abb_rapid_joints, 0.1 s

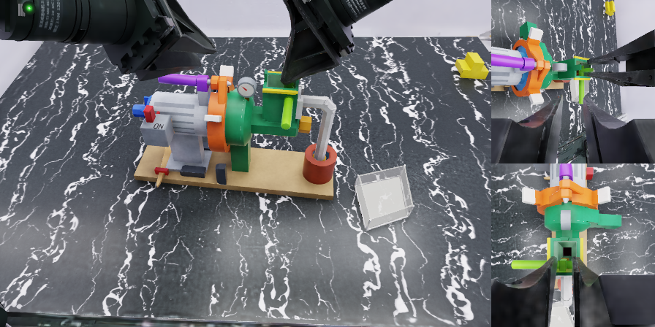R joints 28 95 86 -46 -42 -42, 309 -32 215, 6 78 -62, 100 -8 0, 19. L joints -37 63 58 -23 -3 -53, 268 76 264, 74 -50 -45, -6 -72 69, 25. Camera -104 -8 483, 67 5 -74, 6 -100 -2
T_ROB_R: MoveAbsJ [28.0,94.9,85.8,-45.6,-42.1,-41.8], vmax, fine, tool0;
T_ROB_R: g_MoveTo 19.2;
T_ROB_L: MoveAbsJ [-37.2,63.2,58.4,-23.2,-3.1,-52.7], vmax, fine, tool0;
T_ROB_L: g_MoveTo 24.8;

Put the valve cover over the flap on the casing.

T_ROB_R: MoveAbsJ [28.0,94.6,85.6,-45.4,-41.9,-41.5], vmax, fine, tool0;
T_ROB_R: g_MoveTo 18.6;
T_ROB_L: g_MoveTo 24.5;
